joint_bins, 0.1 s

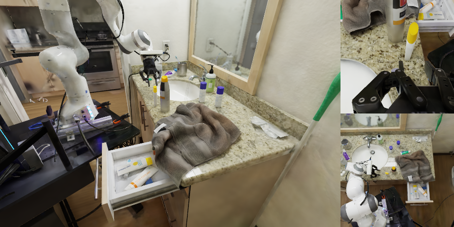R joints -58 5 50 -140 -50 110 -37, 216 355 101, 64 -38 -67, -50 -87 2, 44. Camera 936 -251 461, -59 62 -52, 72 69 0

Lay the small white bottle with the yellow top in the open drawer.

128 128 128 128 128 128 128 126
